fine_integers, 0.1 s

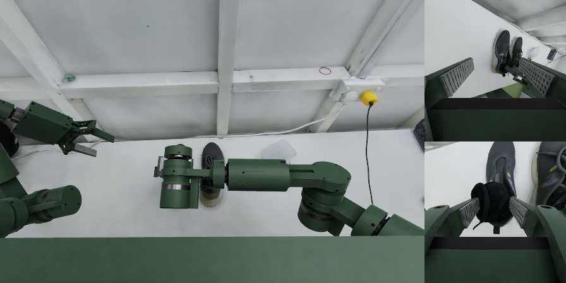R 436 139 121, 30 21 -93, 3 -98 -21, 56. L 480 345 244, 12 -57 -81, 19 -79 58, 84. Base. Head 0 55. Camera 115 -1 787, 58 0 -82, 0 -100 0
43598,13872,12136,-28911,48,-4514,5551,48012,34545,24393,25050,2919,780,8410,0,0,0,-4,9597

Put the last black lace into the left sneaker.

43863,13707,10987,-28922,38,-4591,5107,48001,34540,24372,25046,2918,776,8520,0,0,-4,-2,9592
